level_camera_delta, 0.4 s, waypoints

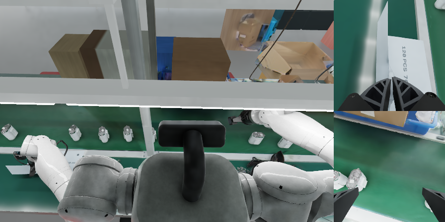R 371 708 603, -12 81 57, 97 -3 24, 89. L -631 823 419, -53 83 16, -2 -19 98, 8. Camera 951, 0 73 69, 100 0 0

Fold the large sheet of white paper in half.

R500500500500500500499 L499504558504500501492
